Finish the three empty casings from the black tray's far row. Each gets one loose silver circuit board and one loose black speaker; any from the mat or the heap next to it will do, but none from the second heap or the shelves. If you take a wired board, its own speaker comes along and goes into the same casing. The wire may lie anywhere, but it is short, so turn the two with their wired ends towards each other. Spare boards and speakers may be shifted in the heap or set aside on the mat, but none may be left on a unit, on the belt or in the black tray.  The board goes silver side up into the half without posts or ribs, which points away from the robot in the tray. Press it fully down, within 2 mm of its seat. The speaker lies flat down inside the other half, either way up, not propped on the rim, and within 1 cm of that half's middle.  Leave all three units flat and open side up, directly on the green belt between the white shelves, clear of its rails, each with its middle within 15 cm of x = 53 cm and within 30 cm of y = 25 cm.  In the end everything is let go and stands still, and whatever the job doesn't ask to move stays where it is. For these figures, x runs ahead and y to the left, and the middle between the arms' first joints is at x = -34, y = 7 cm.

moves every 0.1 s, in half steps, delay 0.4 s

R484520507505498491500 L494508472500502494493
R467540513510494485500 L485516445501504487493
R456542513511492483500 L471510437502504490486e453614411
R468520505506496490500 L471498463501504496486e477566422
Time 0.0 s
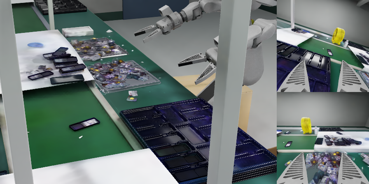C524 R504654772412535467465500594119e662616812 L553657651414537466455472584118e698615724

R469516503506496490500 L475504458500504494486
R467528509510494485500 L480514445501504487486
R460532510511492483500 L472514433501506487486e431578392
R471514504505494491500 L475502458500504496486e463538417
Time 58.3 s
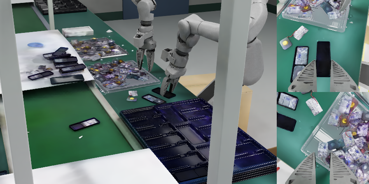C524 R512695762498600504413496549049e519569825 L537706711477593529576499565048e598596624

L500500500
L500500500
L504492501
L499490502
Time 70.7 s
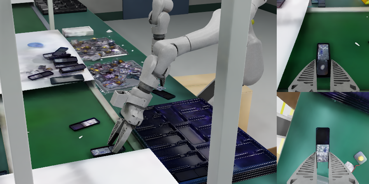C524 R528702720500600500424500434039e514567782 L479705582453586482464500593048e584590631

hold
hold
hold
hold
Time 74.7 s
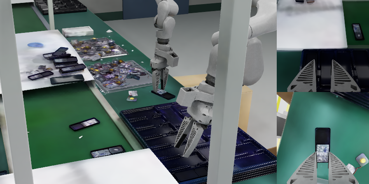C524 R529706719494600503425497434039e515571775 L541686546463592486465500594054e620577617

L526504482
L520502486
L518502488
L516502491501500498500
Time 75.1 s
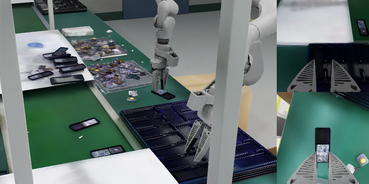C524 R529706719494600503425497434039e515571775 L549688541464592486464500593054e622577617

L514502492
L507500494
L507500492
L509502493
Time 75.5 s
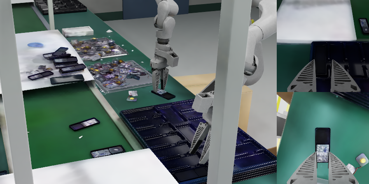C524 R529706719494600503425497434039e515571775 L552688539464592486464500593054e622577617

L506500496
hold
hold
hold
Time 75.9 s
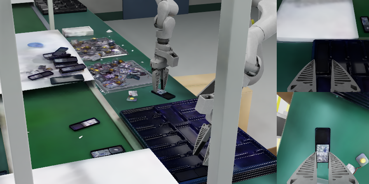C524 R529706719494600503425497434039e515571775 L554689538465593487464499593054e621577617

hold
R498500499500500500514
R498500499500500500509
R500500500500500500506
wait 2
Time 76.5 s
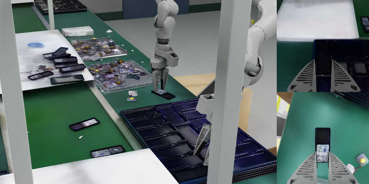C524 R529706719494600503425497434039e515571775 L555688537464593487464500593054e621577617

hold
R501492496496500494500
R505484491492500486500
R505486491494500489500
R502494494
hold
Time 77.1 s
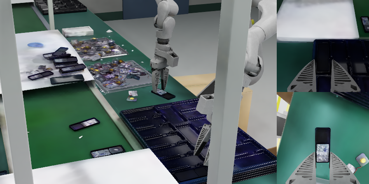C524 R529706719494600503424498434047e515571776 L555688537464593487464500593054e621577617

hold
R503500497
hold
hold
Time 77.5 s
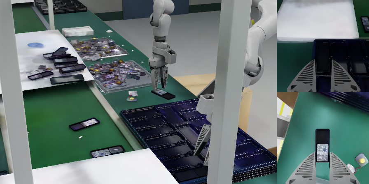C524 R529704718500600500424500435047e514569780 L555688537464593487464500593054e621577617

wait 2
R500500500500500500493
R500500500500500500493
R500500500500500500486
R500500500500500500486
R500500500500500500486
R500500500500500500486
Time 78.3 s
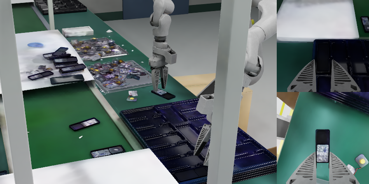C524 R530704718500600500424500435041e514569780 L555688537464593487464500593054e621577617

R500500500500500500488
R500500500500500500492
R500500500500500500494
hold
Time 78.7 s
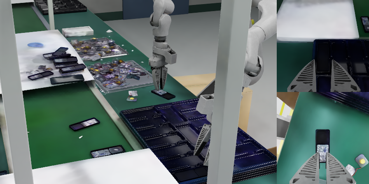C524 R530704718500600500424500435017e514569780 L555689537464593487464500593054e621577617

hold
hold
hold
R500506500
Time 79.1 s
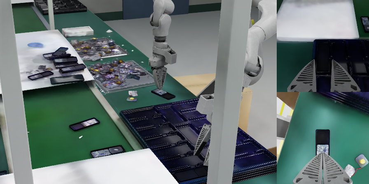C524 R530704718500600500424500435000e514569780 L555689537464593487464500593054e621577617

R500512500
R501510498
R501510498
R501512498
R501512498
R501510498
R501510498
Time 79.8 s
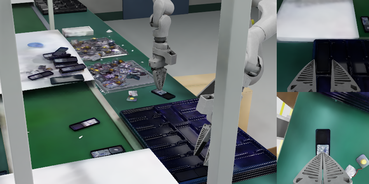C524 R530705718500600500424500435000e514570780 L555689537464593487464500593054e621577617

R501510498
R501508498
R501504498
hold
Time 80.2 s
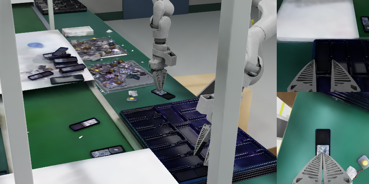C524 R530707718500600500424500435000e514571779 L555689537464593487464500593054e621577617

hold
R496462505500502500540
R493422512500504500540
R480422531499510502532
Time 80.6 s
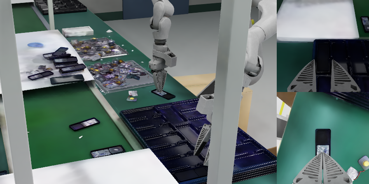C524 R530708718500600500424500435000e514571780 L555689537464593487464500593054e621577617

R467446552499516502510
R466462560499518502500e495486580
R464478565499520502500e495500584
R464490565497522501500
R464496570497522501500
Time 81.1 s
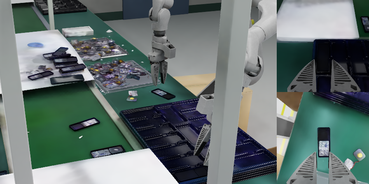C524 R528697722500600500422500438042e514564785 L555689537464593487464500593054e621577617

R475494548500514500500
R473494547500514500500
R469496559500518500500
R466496566497522501500e519512584
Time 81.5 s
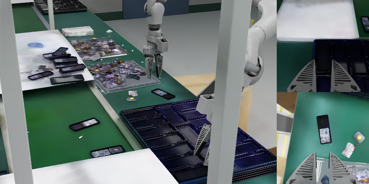C524 R522694735500600499414499449044e513563800 L555689537464593487464500593054e621577617

R475496542497514501500e515512561
R477498549498516499500
R474498561498518499500
R468494567498520499500
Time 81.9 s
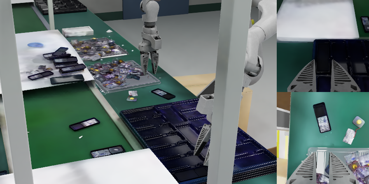C524 R517694746500600498409499458044e515563812 L555689537464593487464500593054e621577617

R478494541498514499500
R477494538497514501500
R471496553497518501500
R469494559498520499500e541520565
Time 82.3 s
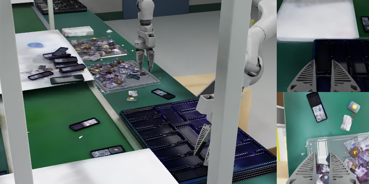C524 R512694758500600498405499469044e520565825 L555689537464593487464500593054e621577617

R477492538496514500500e531518546
R481496538498514499500
R483496534498512499500
R478494528497510501500
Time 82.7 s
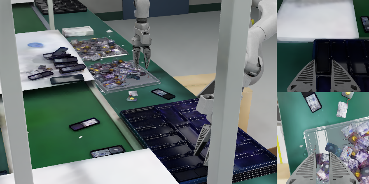C524 R507694768500600497402499479044e525565835 L555689537464593487464500593054e621577617

R485496522497508501500
R487496516500506500500
R490496513500506500500
R491496512e512508513
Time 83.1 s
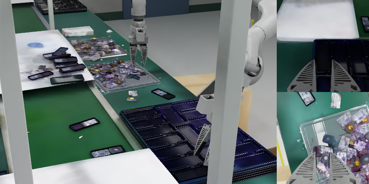C524 R503694776500600496401499488044e530568842 L555689537464593487464500593054e621577617

R493498512498504499500
R495498513
R495498513500504500500
R493496508499504502500
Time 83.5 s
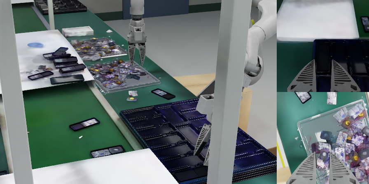C524 R501694779499600496400499492044e533568845 L555689537464593487464500593054e621577617

R495496507
R496498505
R497498503
R499498504e497492497
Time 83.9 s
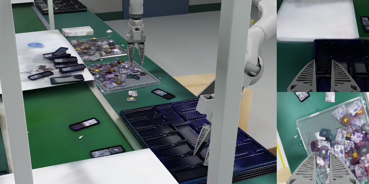C524 R500694781499600495400499494044e535570847 L555689537464593487464500593054e621577617

R499498504
R496496499
hold
hold
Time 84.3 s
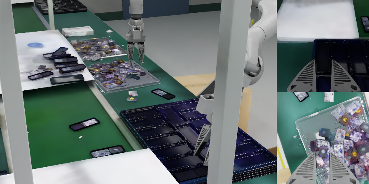C524 R500694782499600495400499495044e536570847 L555689537464593487464500593054e621577617

hold
R498516499496504499500
R497530501494506498500
R505538504495504496500
R505532504495502496500
R502526505
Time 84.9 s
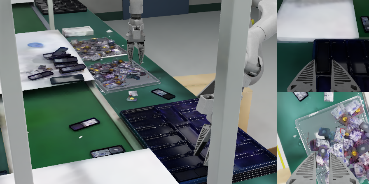C524 R499694782498600495400498495044e536569847 L555689537464593487464500593054e621577617

R504516506499502497500
R505514504
R504514501
R503516499
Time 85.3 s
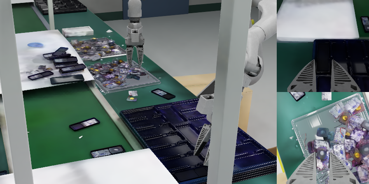C524 R499699782500600491400499498044e536572848 L555689537464593487464500593054e621577617

R501510498
R501510498
R501510498
R501510498
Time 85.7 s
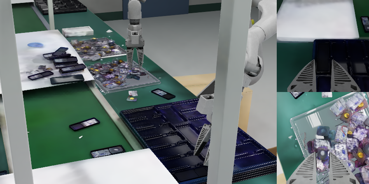C524 R499702783500600491400500498044e536573848 L555689537464593487464500593054e621577617

R501504498
hold
hold
hold
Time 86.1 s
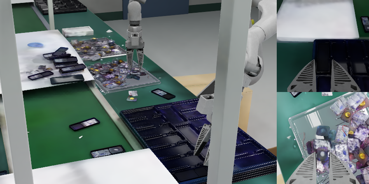C524 R499704783501600491400500498044e536574848 L555689537464593487464500593054e621577617

R501500498498500499493
R501500498498500499493
R502500501500500500486
R499500502502500501486
R499500502500500500486
R501500503500500500493
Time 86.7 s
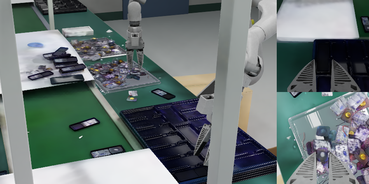C524 R499704782501600490400501498038e535574848 L555689537464593487464500593054e621577617

R502502501500500500493
R500502500500500500493
hold
hold
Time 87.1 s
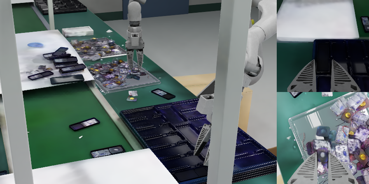C524 R499704782501600490400501498035e535574848 L555689537464593487464500593054e621577617

hold
R502478501
R501456498
R507448477502494501490
R515454455503488503490
R522462449501484503490
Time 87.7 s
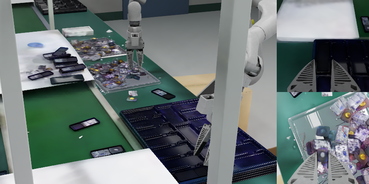C524 R499703782501599490400501498035e536573848 L555689537464593487464500593054e621577617

R527480448504482501490
R530492439504482501490
R537502439504480501490
R529506464504486500490
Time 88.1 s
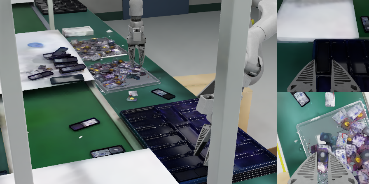C524 R502695776501600491400500493035e534570846 L555689537464593487464500593054e621577617

R528504461504486500490
R529500447504484501490e465510448
R535502436504480501490e462514438
R531508465504486500490
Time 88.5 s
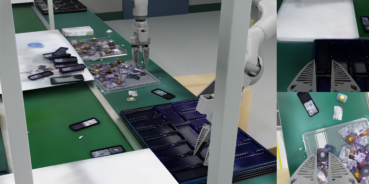C524 R507693764501600492402499481035e526567837 L555689537464593487464500593054e621577617

R529506464504486500490
R529500447504484500490
R533500436504480501490
R522502459504486501490
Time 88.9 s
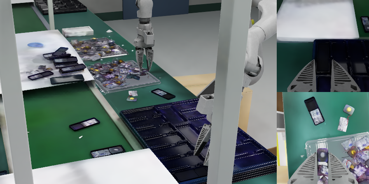C524 R513693754501600493404499471035e520568827 L555689537464593487464500593054e621577617

R524502460504486501490
R527500446502484501490
R534502434502480501490
R523502457504486501490
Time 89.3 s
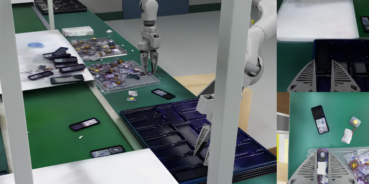C524 R518693743501600495408499460035e515568815 L555689537464593487464500593054e621577617

R527502459504486500490
R530502445504484500490
R533502436502482501490
R524502456502486501490
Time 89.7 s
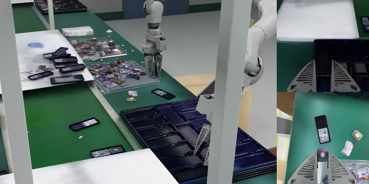C524 R523693733501600496413499451035e513569803 L555689537464593487464500593054e621577617

R519512469502490501490
R514518469501492503490
R515520472502492501490
R509516476500494500490
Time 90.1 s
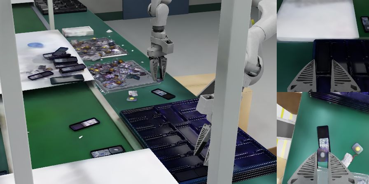C524 R529694723501600499418500442035e513570790 L555689537464593487464500593054e621577617

R510512480500496500490
R511510483
R508508486500496500490
R504506489e504496484
